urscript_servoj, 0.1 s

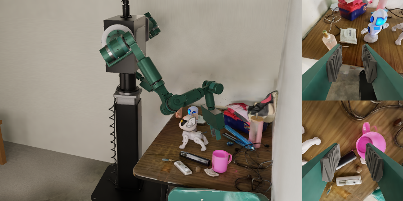R joints -58 67 58 -85 33 88 13, 515 -231 177, 21 12 -97, 50 -87 0, 38. L joints 144 96 -53 -99 108 47 -102, 147 304 214, 82 0 -57, 0 -100 0, 30. Torso joints 30. Base. Camera 438 -1803 936, -16 93 -34, 99 17 0
servoj([-1.0087, 1.1636, 1.0131, -1.4896, 0.5733, 1.5297, 0.2250]) # right
rq_move(133) # right
servoj([2.5152, 1.6839, -0.9272, -1.7347, 1.8775, 0.8160, -1.7821]) # left
rq_move(159) # left
set_torso([0.030])
set_base([0.000, 0.000, 0.0000])

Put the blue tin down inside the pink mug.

rq_move(136) # right
rq_move(160) # left
set_base([0.006, 0.008, 0.0190])
